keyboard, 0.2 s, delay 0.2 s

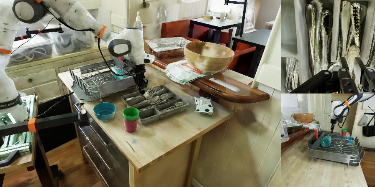R 11 582 971, 14 99 -7, -50 13 86, 13. Camera 684, 0 52 85, 100 -1 0

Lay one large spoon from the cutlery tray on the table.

> x1
